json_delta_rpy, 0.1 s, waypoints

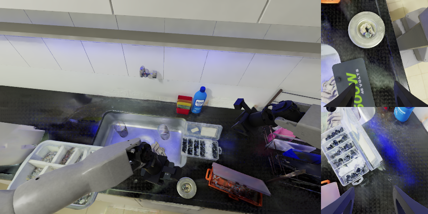R 515 -275 210, 31 38 -87, 76 -65 -1, 49. L 316 45 128, -17 -40 -90, -93 37 1, 49. Base. Head 0 54. Camera 160 59 820, 60 0 -80, 0 -100 0

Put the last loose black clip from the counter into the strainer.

{"done": true}
